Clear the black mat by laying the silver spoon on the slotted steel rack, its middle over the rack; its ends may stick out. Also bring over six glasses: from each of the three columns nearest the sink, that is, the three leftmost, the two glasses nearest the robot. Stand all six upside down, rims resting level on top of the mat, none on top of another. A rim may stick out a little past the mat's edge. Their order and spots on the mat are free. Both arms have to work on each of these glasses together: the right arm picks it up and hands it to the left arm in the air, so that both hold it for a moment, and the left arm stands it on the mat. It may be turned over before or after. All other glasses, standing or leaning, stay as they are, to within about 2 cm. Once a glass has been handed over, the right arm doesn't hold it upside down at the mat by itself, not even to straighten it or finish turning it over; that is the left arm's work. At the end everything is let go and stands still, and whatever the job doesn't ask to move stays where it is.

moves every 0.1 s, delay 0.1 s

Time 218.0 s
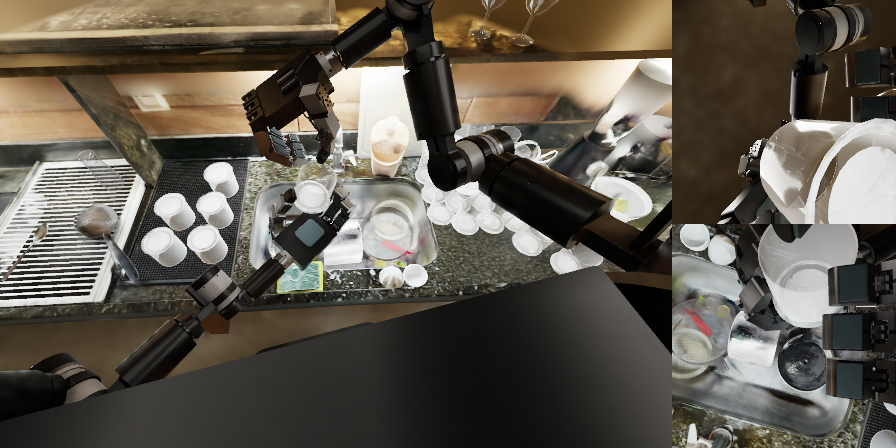C557 R489605357543590498585459466034e553594339 L486626351514401491597512521057e401638249 E486557

R508499499 L491501505507497508500
R510498498 L489501506509496511500
R508498499 L492500504507497508500
R508499499 L490501504506497508500
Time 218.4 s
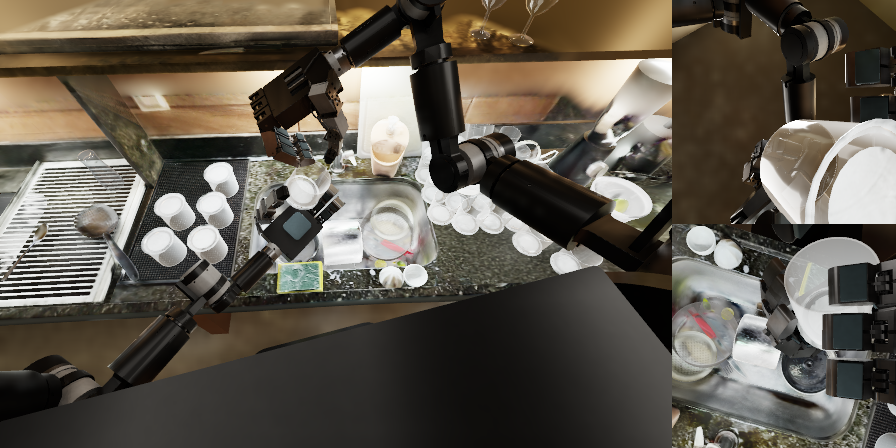C557 R492605356543590498585459466034e554595340 L482626354529406480593523528057e399638250 E486557

R510499498 L488501505508496511500
R508499498 L491501505506496509500
R508500498 L491501505506496509500
R510500497500501500500 L489501505508496512500
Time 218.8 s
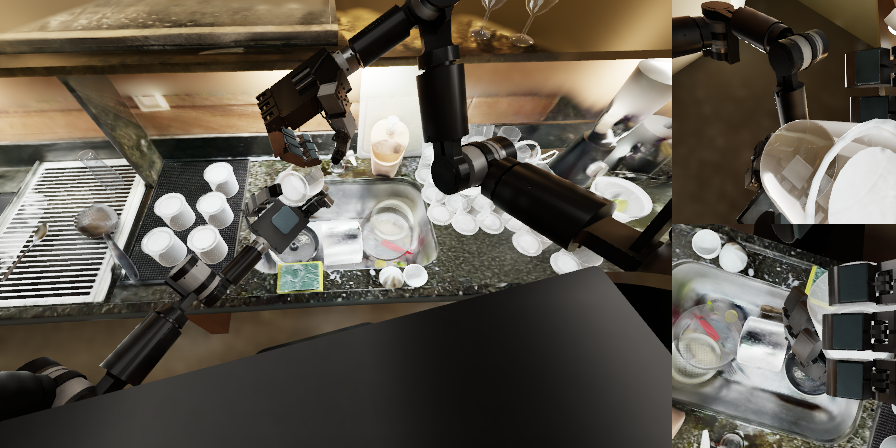C557 R496604355543590498585459466034e555597339 L478626355543414473588533536057e397638250 E486557

R508500498e498504496 L491501504506497509500
R508501498500501500500e498504495 L491501504505497509500
R510501496 L489501505507496512500
R507501497 L491501505506496509500
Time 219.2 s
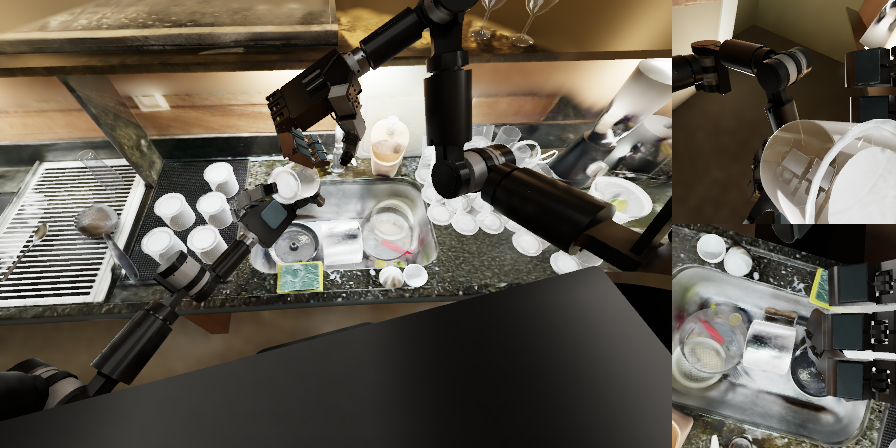C557 R500605354543590498584459465034e555599338 L474627357558426467579542544057e393638250 E486557

R507502498501501500500 L490501505505496509500
R510503497 L488501505506496512500e484499503
R508502497 L491501503505497510500
R507502497500501500500 L491501505505497510500
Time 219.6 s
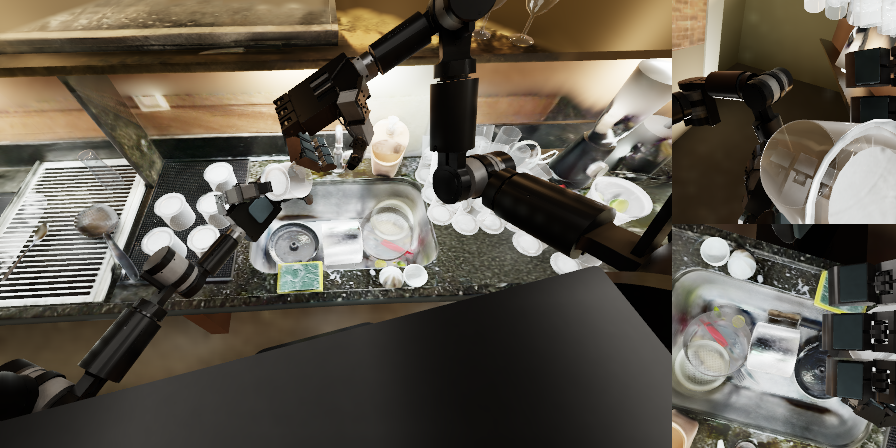C557 R503605353543590498584459464034e556601337 L469628359571439465569550552057e388638251 E486557

R509503496 L489502506506496513500
R507503497 L491502504504496509500
R506504497500501500500 L491502504504496509500
R508505496500502500500e498507492 L488502505506496513500
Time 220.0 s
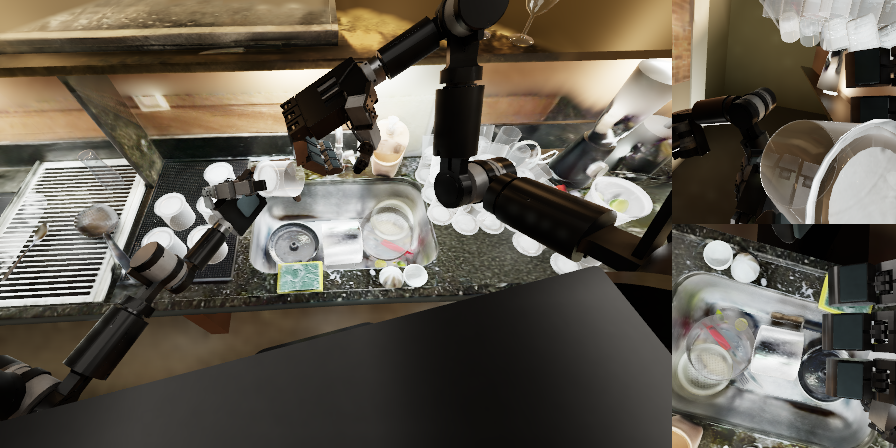C557 R506607351543590498583459463034e558604336 L465629361582454465557556560057e383637252 E486557

R507504497e496504493 L492501503504498510500
R505503496 L491501505504497510500
R506504496501501500500 L489502505505495513500
R507505496 L487502506505495514500
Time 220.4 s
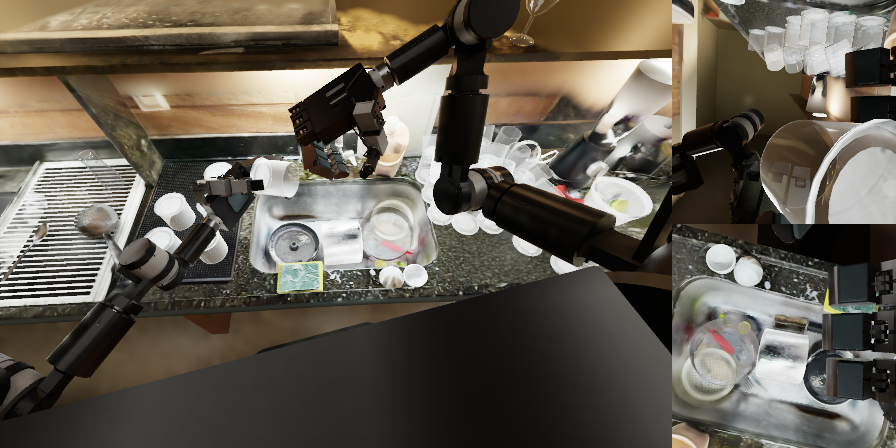C557 R510608350543590497583459461034e557606334 L462629363590472466544560567057e376636254 E486557

R507506496 L486502507505496514500
R506505497 L490501505503497510500
R506504497500501500500 L490501505502497507500
R506504496 L488501506502497507500
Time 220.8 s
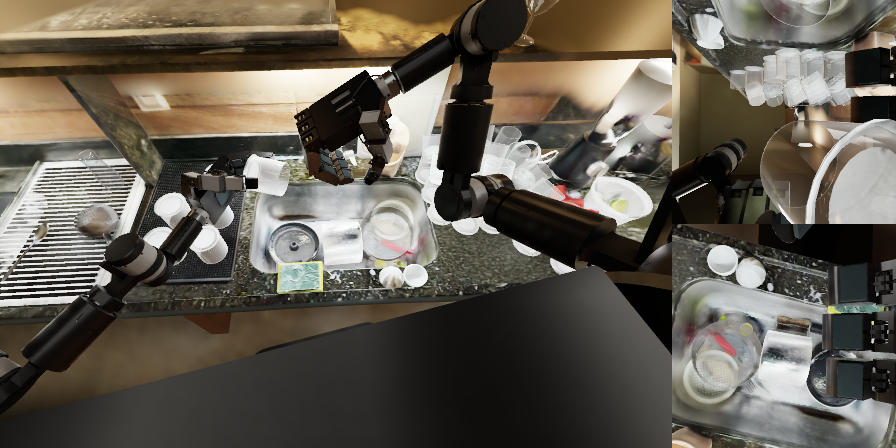C557 R512611348543590497582460460034e558609332 L457631365595491471528563573057e366632257 E486557

R506505496500501500500e498505493 L488502506502498507500
R507505496e498505492 L487502506502498506500
R506505496500501500500 L488502506502498506500
R506505496 L488502506501498507500
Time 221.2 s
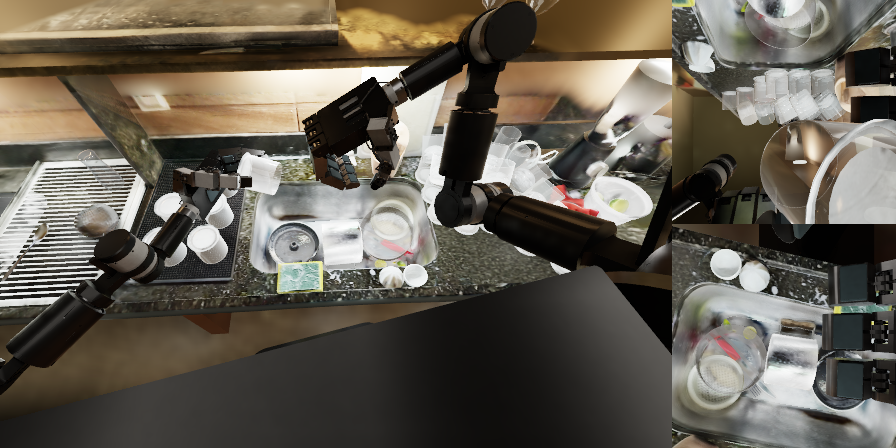C557 R515613347543590496582459459034e559611330 L451632368596502474519563575057e361629259 E486557

R506505496500501500500 L488502506501498507500
R506505496 L487502506502498506500e493496501
R507505496501501500500 L487502506502498506500e494497500
R506505497 L489502505501498506500
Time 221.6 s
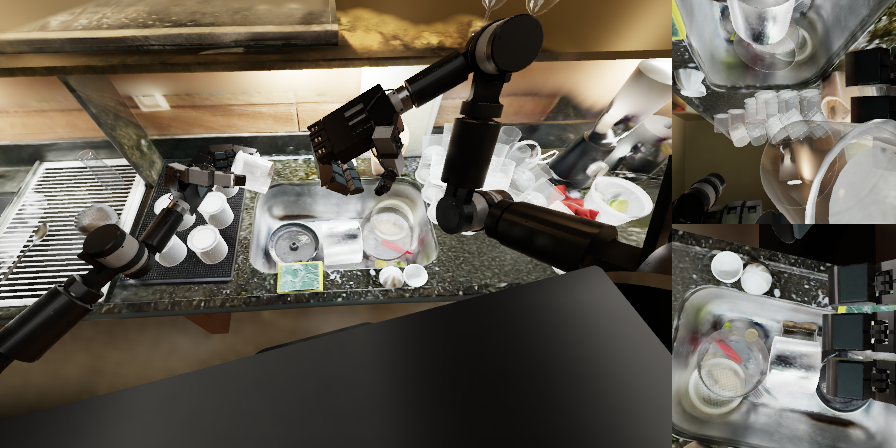C557 R517615345543590497581460458034e560614328 L446633370596514477510562578057e357626261 E486557

R506505496 L489502506501498506500
R507505496500501500500 L488502507501498506500
R507505496 L487503506501498506500
R506505496500501500500 L487503506501497506500
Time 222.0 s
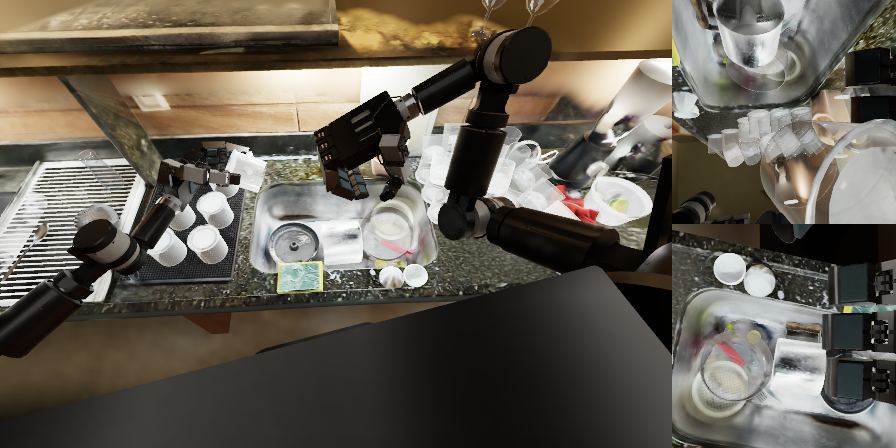C557 R520617343543590497581460457034e561616326 L441634373595523480502562579057e353623262 E486557

R506505497 L489502505501498506500
R506505496500501500500 L489502505501498506500
R506505496 L488502506501498507500
R507505496 L487502506501498507500
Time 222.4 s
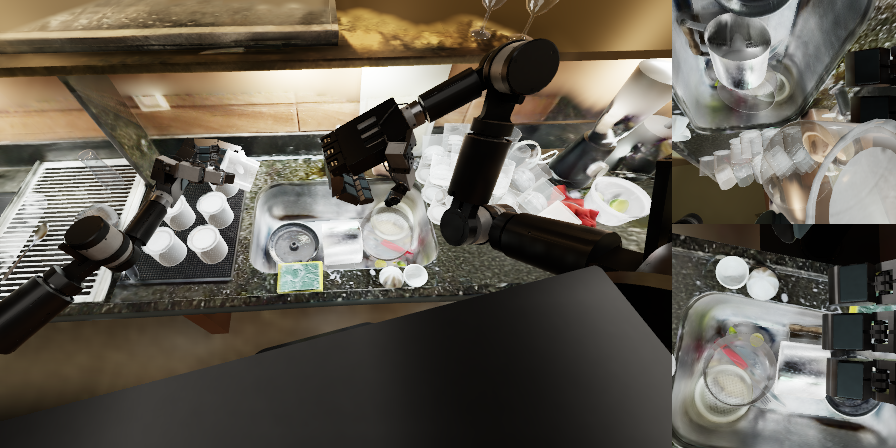C557 R523619341543590496580460455034e563619324 L436636375593533483493560580057e350620263 E486557

R507505496500501500500 L487502506501498506500
R506505496 L489502506501498506500
R506505496500501500500 L489502506501498506500
R506505497 L488502506501498506500
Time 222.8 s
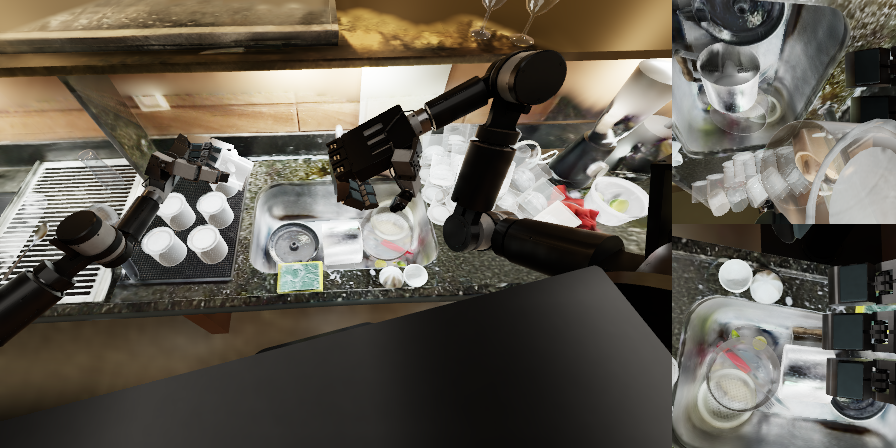C557 R525622339542590496580461454034e565621322 L431637378589543486485557580057e347617265 E486557

R507505496501501500500 L488502506500498507500
R507505496 L488502506500498507500
R506505496500501500500 L488502506501498506500
R506505496 L488502506501498506500
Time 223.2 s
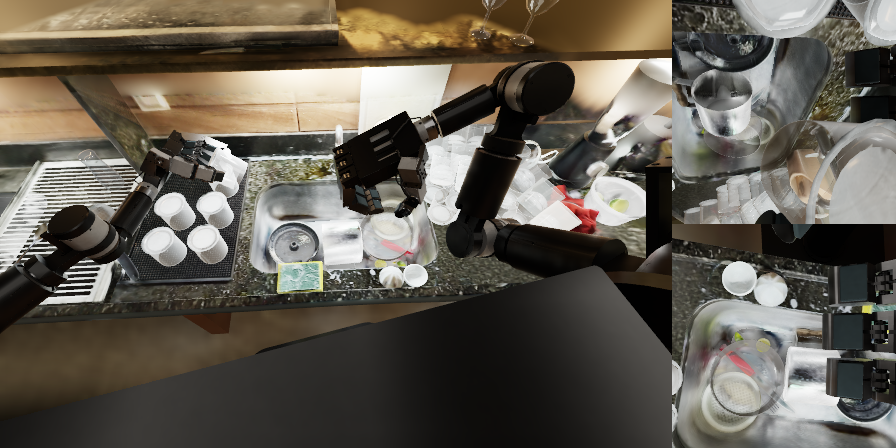C557 R528624338542591496579461453034e566623320 L426638380584553489476555580057e345614266 E486557

R507505496 L488502506500498506500
R507505496500501500500e511507496 L488502506500498506500
R506505496e512508496 L488502506501498506500
R506505497500501500500 L489502506501498506500
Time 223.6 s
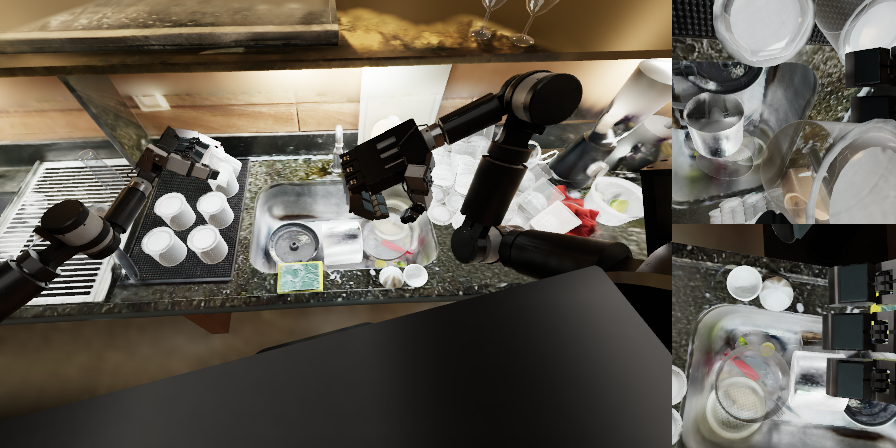C557 R531626336543590496578461452034e569626318 L421639382579561492469551580057e343612268 E486557

R506505497500501500540 L489503506500498507500
R507505496501501500540 L488502506500498507500
R507505496501501500540 L488501507500498506500
R506505496500501500540 L488502506500498506500
